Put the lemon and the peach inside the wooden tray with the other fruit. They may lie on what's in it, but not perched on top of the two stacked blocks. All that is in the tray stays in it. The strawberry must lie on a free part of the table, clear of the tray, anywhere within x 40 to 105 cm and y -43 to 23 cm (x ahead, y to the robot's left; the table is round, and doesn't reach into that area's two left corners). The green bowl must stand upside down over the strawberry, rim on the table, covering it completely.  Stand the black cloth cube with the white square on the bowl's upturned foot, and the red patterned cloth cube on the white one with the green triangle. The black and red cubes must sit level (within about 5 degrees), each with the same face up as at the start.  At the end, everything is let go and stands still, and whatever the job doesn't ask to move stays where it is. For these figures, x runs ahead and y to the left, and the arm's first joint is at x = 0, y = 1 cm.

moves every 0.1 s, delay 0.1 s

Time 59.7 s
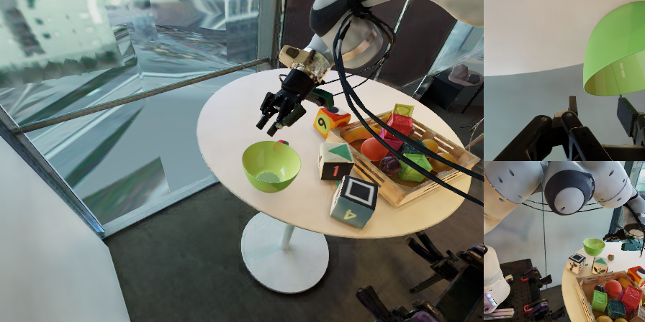C546 R518597373442563449553481417046e619508316

R496497505498498505500
R497498506499499503500
R498498505
R498498503
R499498501
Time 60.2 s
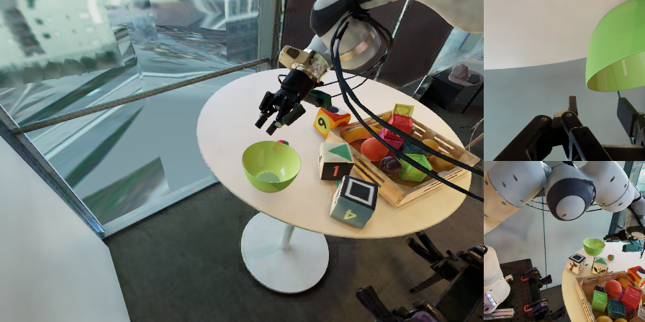C546 R517597374440559446555482418046e619511317

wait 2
R500501498
R500501498
R500501498
R501501498
R501501498
R501501499
R502501499
R502501499
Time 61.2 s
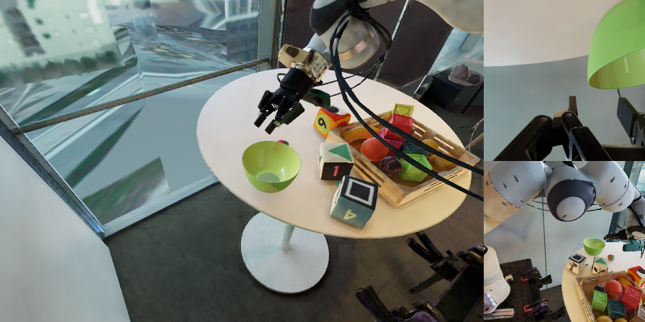C546 R516596374439559446555483419046e619512318

R502501499
R496511494
R491521490
R487525488
R484527489
R484524492
R485520495
